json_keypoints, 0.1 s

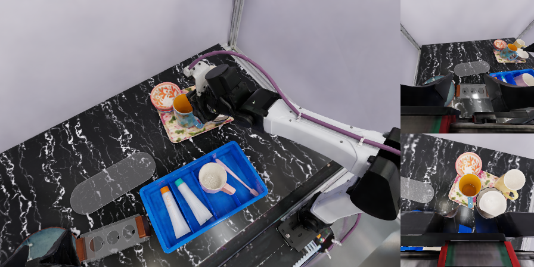R 449 -192 181, 75 19 -63, 24 -97 -1, 34. L 312 268 280, 94 -26 -22, -24 -96 12, 85. Camera 153 2 757, 35 -24 -91, -56 -83 0
{"right": {"points": [358.2, -214.9, 256.5, 442.4, -166.3, 181.1, 455.0, -218.6, 180.7]}, "left": {"points": [199.2, 299.1, 305.9, 299.6, 217.5, 286.1, 324.7, 318.3, 274.0]}}

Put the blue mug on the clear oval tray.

{"right": {"points": [382.9, -194.7, 259.0, 468.0, -147.8, 183.5, 479.6, -200.4, 183.2]}}
